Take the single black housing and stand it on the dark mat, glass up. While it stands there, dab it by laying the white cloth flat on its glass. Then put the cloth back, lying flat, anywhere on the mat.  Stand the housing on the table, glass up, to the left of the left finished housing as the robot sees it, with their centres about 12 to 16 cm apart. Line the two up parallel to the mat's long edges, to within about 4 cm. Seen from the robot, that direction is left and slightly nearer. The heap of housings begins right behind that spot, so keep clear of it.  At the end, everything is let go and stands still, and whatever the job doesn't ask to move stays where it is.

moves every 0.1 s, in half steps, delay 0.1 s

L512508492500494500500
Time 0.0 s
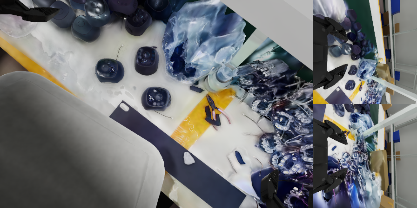C579 R589668233539559571587504450093e497657159 L436666354576556533541499409093e383648251

L525516486498488502500
L548528472496480501500
L562534465495474503500e515490442
L563532459494478501500e487474449
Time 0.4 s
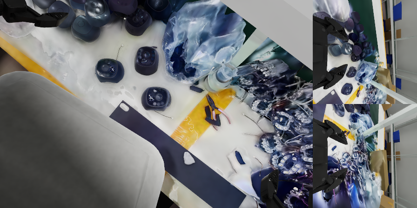C579 R589668233539559571587504450093e497657159 L441670352570558542553499415093e387649245

L552530461495484503500
L545530466495484503500
L549528467496482501500e485480481
L547528466496482501500
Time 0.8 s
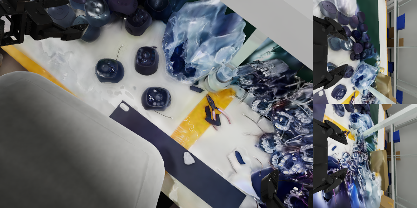C579 R589668233539559571587504450093e497657159 L451676347561560551566498425093e385645238

L549530465495484503500
L551528467494482501500
L553528465494482499500
L551528467496482501500
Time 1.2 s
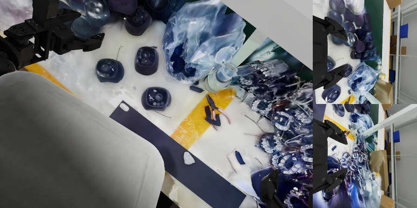C579 R589668233539559571587504450093e497657159 L460682341551563559577498436093e385644236

L553530465496482501500
L557532466494482501500
L560534465494480501500
L562532463496478501500e524520515
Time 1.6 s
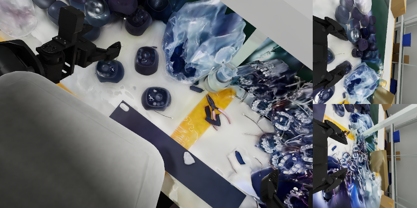C579 R589668233539559571587504450093e497657159 L467688337541565564585498447093e388646235

L567536458494478501500e527522517
L569540458494478501500
L573542457494476501500
L576544453492474500500e552534536
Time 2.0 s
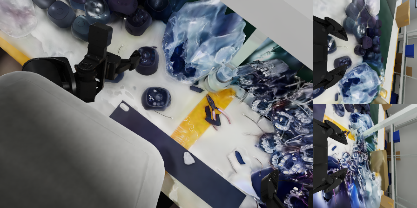C579 R589668233539559571587504450093e497657159 L479695330524567570595500467093e396651239

L580544452494474501500e558536548
L562534465495482503500
L546524472496490501500
L523510488498494500500e517510517
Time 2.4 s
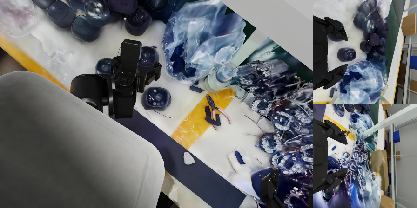C579 R589668233539559571587504450093e497657159 L491703323511570570599500485093e406657245

L511504494e501504515
hold
hold
hold
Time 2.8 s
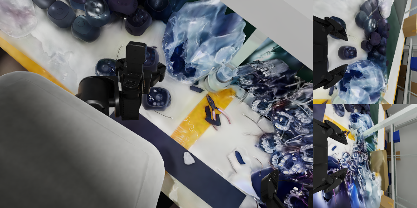C579 R589668233539559571587504450093e497657158 L493704322510571570599500486093e408658247

hold
R491506496498490500500 L502510502
R483512493496482499500 L502520509500502500500
R467528480490464498500 L504542519500506500500e481506547
R450536474488448498500 L505560529502510500500e477508565
R444548461484442497500e521446400 L503560529504508503500
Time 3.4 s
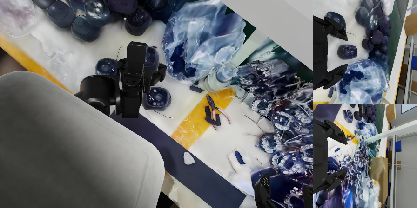C579 R585669233527559576594501465093e497655153 L494708323512571569599498484093e407659251

R442550461484440497500e532442406 L502554521
R441552456484438499500 L501536515e497504536
R442548463484438499500 L498524510e492502543
R444546465484438497500 L503512507
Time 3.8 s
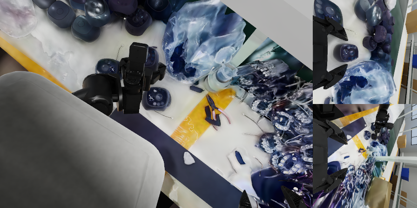C579 R570679226490567573599497517093e505644135 L495719328513571569598499482093e405659259

R439546468486438497500 L502508502
R441546466486440499500 L502504500500500500467
R443542469486442499500e574454475 L502502500500500500467e492500529
R461530480490458498500e563456479 L502500500500500500472e491498535
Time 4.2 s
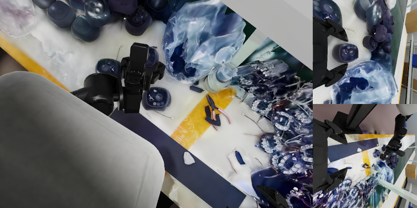C579 R558687220462574555581498559093e516637129 L495721328513571569598500482085e405660262

R473522483492472499500 L502500502500502500478
R485512491496488501500 L502500498500502500478
R496504497 L498500500500500500478
hold
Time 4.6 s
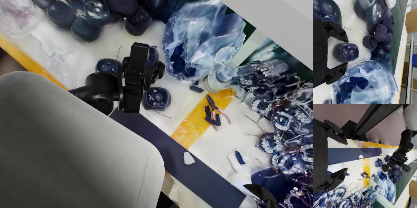C579 R553691217454577545570500572093e524631127 L495721328514571570598500481083e404660265

hold
hold
hold
hold
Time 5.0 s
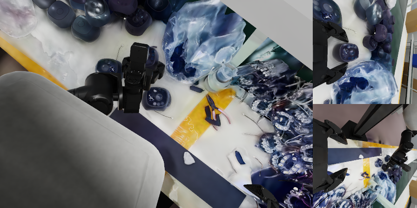C579 R553691217454577545570500572093e523632127 L495721328514571569598500481083e404659266

hold
R493506507500504500500 L500492498
R486512512500508500500 L500482498
R462526527502518500500 L501444486500510500490
R448540539500526500500e447508492 L499412473500520500490
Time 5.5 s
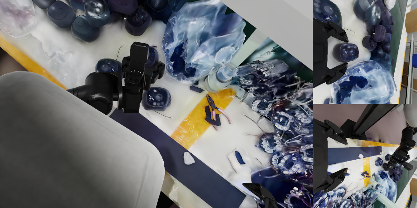C579 R553692218456577546572500570093e522632127 L495719328513571569598500481083e404659266

R433546544500528502500e436512496 L497418453500542498490
R428546547502530502500 L492442433500558498490
R428544547502530502500 L486474424502564500490e398442542
R433540544502528502500 L488492422502566500490e410434546
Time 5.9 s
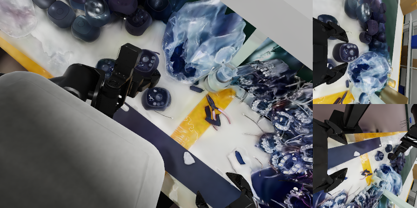C579 R541702228469577555587499549093e508636127 L495704316536571560586499449083e388652275

R451526533502520502500 L483500430500566502490
R466516520501512504500 L484500436502566500490
R486506510 L485500438502564500490
R493502503 L486504432502566502490
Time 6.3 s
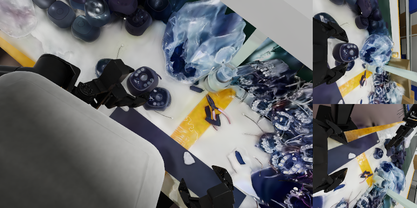C579 R533707234476577559593500538093e499638129 L493704301561570536552499414083e373637289

L486502432502566502490e485436568
L487502430502566502490e495444560
L488502426502564500490
L486502424502564500490
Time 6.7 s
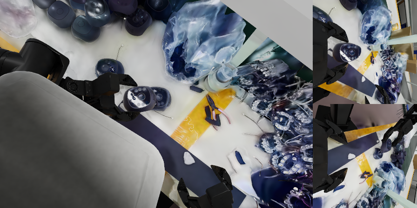C579 R533708234476577560593500538093e498638129 L491704286571571504505500400083e371625303

L484520412500562500490
L485538406500558500490
L487558428498532502490
L494564458498508502490
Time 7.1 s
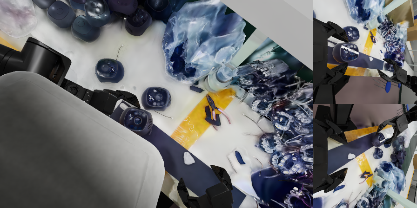C579 R533708234476577560593500537093e498638129 L489710269566571475464501407083e373624308

L494554477e501534464
L498536487e499524471
L501518496
L500510498
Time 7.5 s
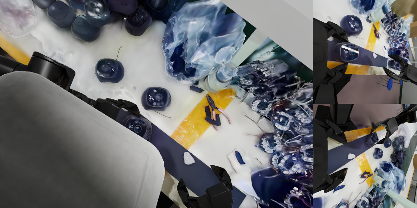C579 R533708234476577560593500537093e498638129 L488719264565571473462500407083e374630302

L501504496
L499502496
hold
hold
R497506507500500500460 L500500498500500500514
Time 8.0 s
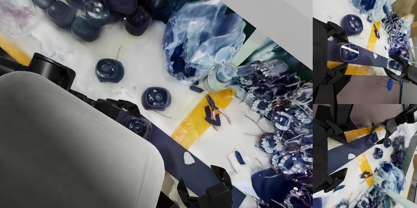C579 R533708234476577560593500537093e498638129 L488720264565571473462500407083e374630302

R493514517500500500460 L500500498500500500510
R489534528500500500463 L496494499500500500508
R487548536500500500481 L492488500
R486546530500500500494 L469462514
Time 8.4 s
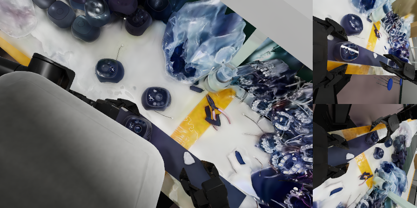C579 R531712238476577560593500537053e499640131 L487719264565571473462500407091e373628303

R492538521 L446440526
R496528511 L429442533
R499520508 L422452534
R501512506 L441474523
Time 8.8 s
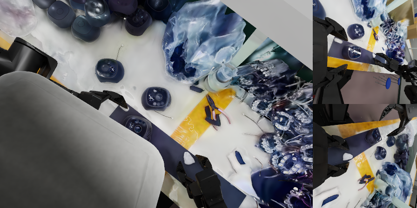C579 R529720242477577560593500537050e499643135 L477708269566570474463500407092e371612313

R501506504 L461486513
R502502502500500500471 L483492505
R502500500500500500471 L494498501
R502500500500500500479
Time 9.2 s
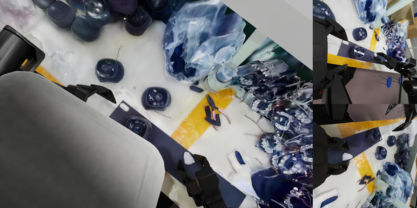C579 R529721242476577560593500537035e499644135 L470705271565571473462500407092e374599321

R502500500500500500493
R502500500500500500494
R502500500500500500494
R502500500500500500504
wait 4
R498492502
R498482502
R482442509500490500500
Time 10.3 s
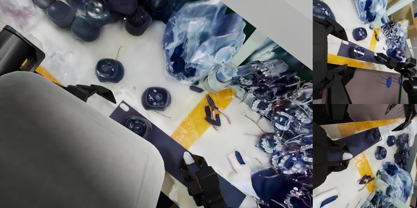C579 R529720243476577560593500537028e500644135 L470705271565571473462500407092e374599321

R469410514500480500500
R434422538502462498500
R406452555502450498500
R388476562502444500500
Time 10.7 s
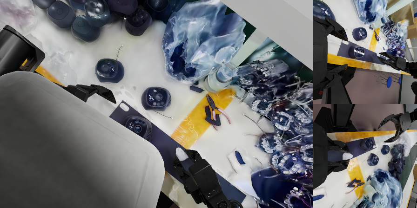C579 R519706247465577553584501554028e506645137 L470705271565571473462500407092e374599321

R386490564502442498500
R388500562502454498500
R390502565502466500500
R411512548502482500500
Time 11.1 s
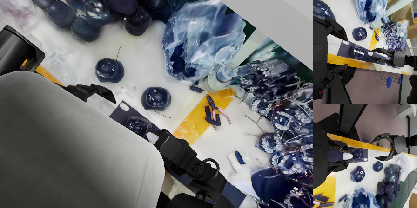C579 R500705258450577540562500578028e516652149 L470705271565571473462500407092e374599321

R441522534
R467526514
R482522507
R495516503
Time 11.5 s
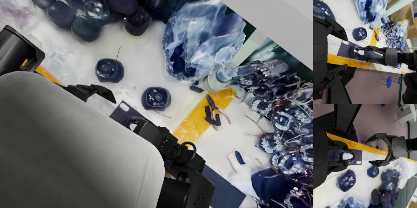C579 R486709265447577536556499583028e513656157 L470705271565571473462500407092e374599321

R496508501
R496502501500500502522
R496500501500500502522
R498500502500500500517
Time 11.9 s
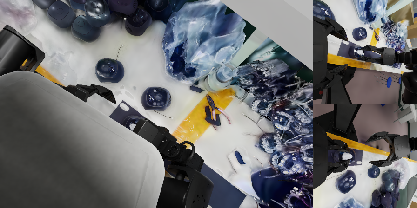C579 R486710265447576536556500583038e513656158 L470705271565571473462500407092e374599321

R500500500500500500506
hold
hold
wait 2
R500500500500500500472
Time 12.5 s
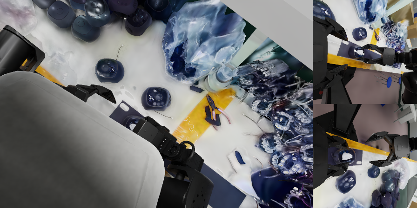C579 R486710266447576536556500583049e513656158 L470705271565571473462500407092e374599321

R500500500500500500472
R500498500500500500480
R500498500500500500493
R502490498500500500494
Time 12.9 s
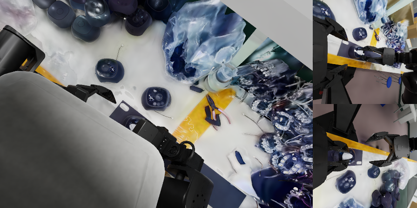C579 R486710265447576536556500583027e513656157 L470705271565571473462500407092e374599321

R505480497500500500494
R542474471500500498494
R578472446500500498504
R599504431
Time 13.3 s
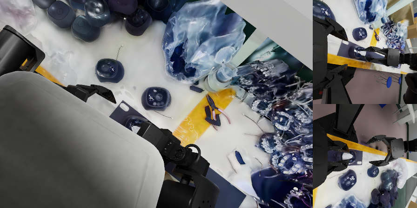C579 R490706262446576536555500583027e515654154 L470705271565571473462500407092e374599321

R601532428
R571562446
R538574471
R511556486
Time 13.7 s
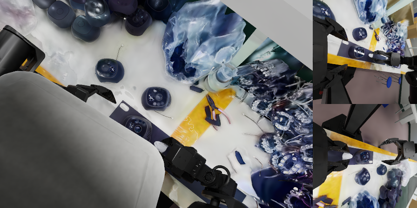C579 R506711252447576537556499583027e521648145 L470705271565571473462500407092e374599321

R506538489
R503520496
R500512498
R500504502
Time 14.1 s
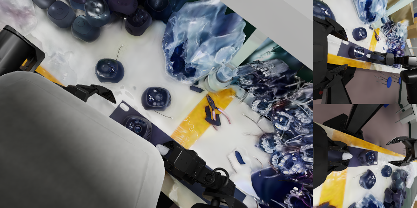C579 R507720249447577536556500583027e521648145 L470705271565571473462500407092e374599321

hold
hold
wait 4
R500500500500500500523 L511506496500498500500
R500500500500500500523 L522512492
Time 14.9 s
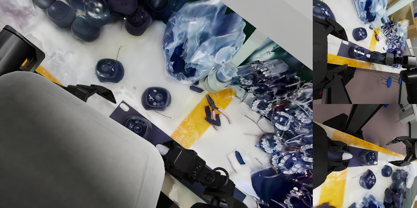C579 R507720249447577536556500583029e521648145 L470706271565571474462500407092e373601319

R502494498500500500517 L555520480498492498500
R502486498500500500506 L579528472498486498500
R516460489 L583536469497490495500
R531440477 L575546471
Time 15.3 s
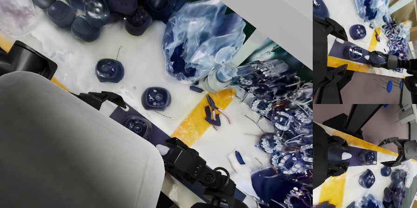C579 R508717249446576536556500583048e522648144 L480711267566571477467500406092e370617308

R551434467 L548544485
R561434459 L529530487
R563440457498502498540 L513520494e508524479
R561442459500500498540 L507512495
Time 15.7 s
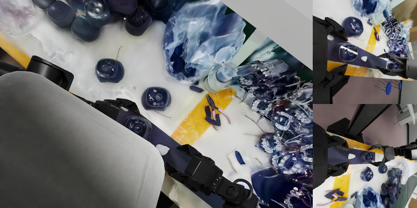C579 R517704243446576536556500583053e526642139 L489719264567570477468500405092e373631299

R542460469500500498534 L502506498500498502468
R530476479498502498516 L500504500500500502468
R510488488498500500506 L504498501500500498473
R505498495 L504498501500500498477
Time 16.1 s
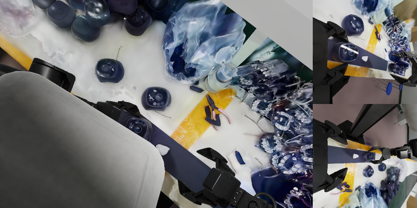C579 R524697238447576537556500583092e528638135 L489720264567571477468500405083e373633298

R501500496 L500500500500500500477
L500502500500500500477
hold
hold
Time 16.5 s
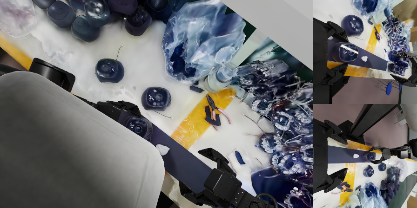C579 R525696238447576537556500583093e528638134 L489720264567571478468500405083e373633298

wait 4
L498490502
L495482503
L484446521
L473414538
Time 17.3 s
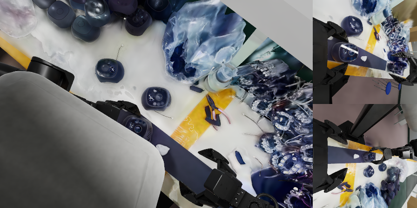C579 R525696238447577536556500583093e528637134 L488717265567571477468499405083e372629300

L457422563502496500490
L443444577504492501490e492360584
L439478576506494501490e522364590
L444494561502496500490
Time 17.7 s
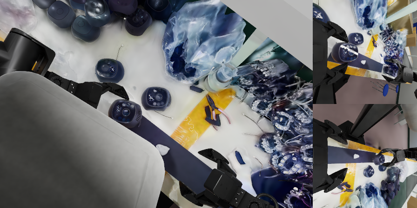C579 R525696238447577536556500583093e528637134 L480703277569570481473500404083e371607314

L439508564501496504490
L435512563503496507490
L423512575503492507490
L416508590501490504490
